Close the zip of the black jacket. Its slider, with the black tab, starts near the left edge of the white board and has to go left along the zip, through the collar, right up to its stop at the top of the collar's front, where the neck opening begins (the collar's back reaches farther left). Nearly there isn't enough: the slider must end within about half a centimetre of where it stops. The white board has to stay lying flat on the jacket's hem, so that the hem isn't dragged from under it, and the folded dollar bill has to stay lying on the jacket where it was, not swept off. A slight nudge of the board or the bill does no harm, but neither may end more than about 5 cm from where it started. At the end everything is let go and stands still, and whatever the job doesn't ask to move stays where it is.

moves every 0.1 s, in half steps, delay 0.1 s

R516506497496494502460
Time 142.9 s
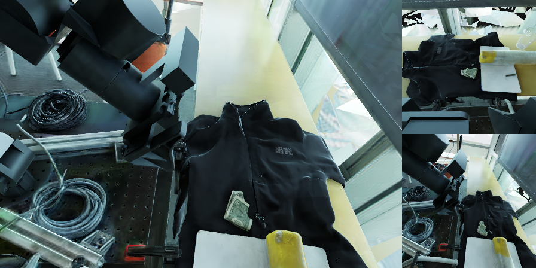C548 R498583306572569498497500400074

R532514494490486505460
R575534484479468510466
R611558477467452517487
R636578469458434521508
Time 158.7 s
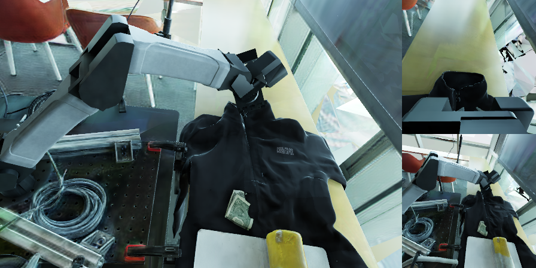C548 R555616379533560573588453499024

R465518461487504519500
R467516462489506517500
R469510468489504515500
R478502474493504511500
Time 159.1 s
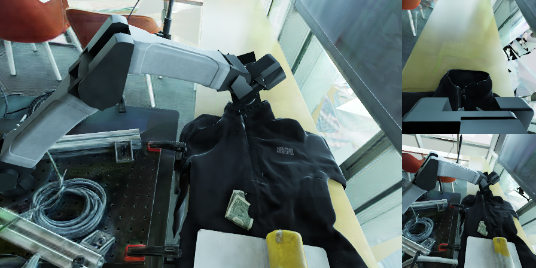C548 R551619377529564572591458501024

R490492479494504504500
R497488482496504502500
R499492488
R500502496
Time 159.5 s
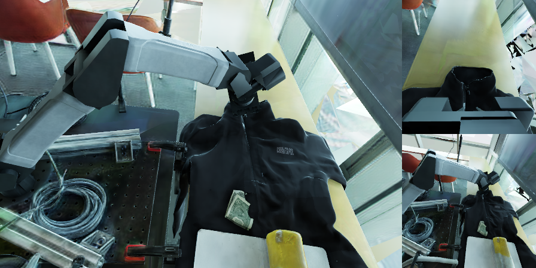C548 R550617374529566570592460500024

R502506502
R502504504
R504502506
R504502506
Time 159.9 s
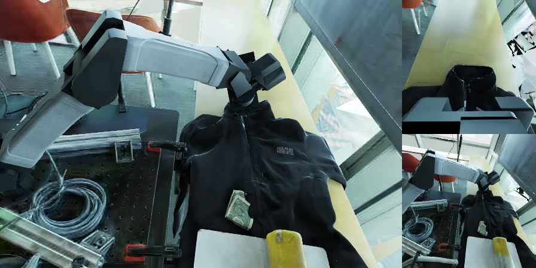C548 R549617374528567569592461500024

R504502506
R504502504
R502504504
R500508504
R500510502
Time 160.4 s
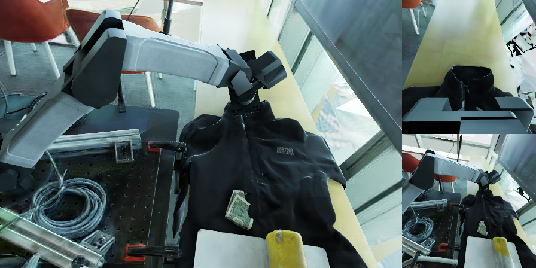C548 R550616374529566569592460500024

R500510502
R500510502
R500510502
R500510500
R500508500
R500506502
hold
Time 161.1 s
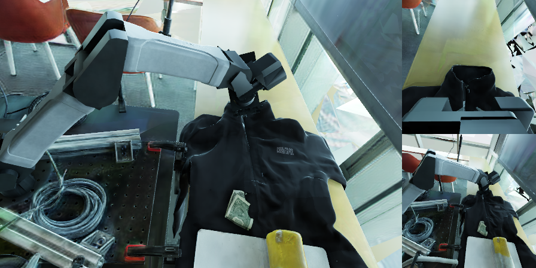C548 R550617374528566569592460500024

hold
hold
hold
hold
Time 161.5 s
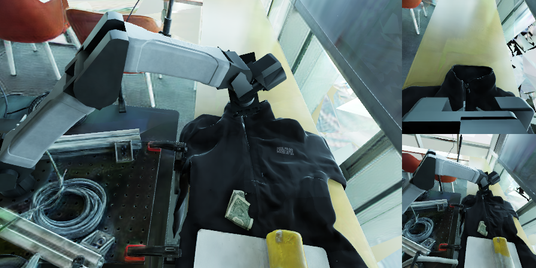C548 R550618374528567569592461500024

hold
hold
hold
hold
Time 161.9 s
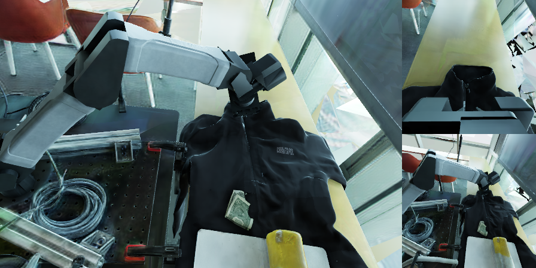C548 R550618374528567569592461500024

hold
hold
hold
hold
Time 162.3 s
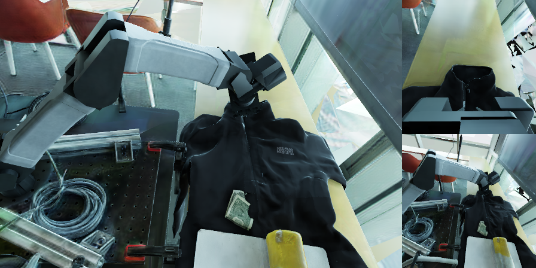C548 R550618374529566569592460500024

done
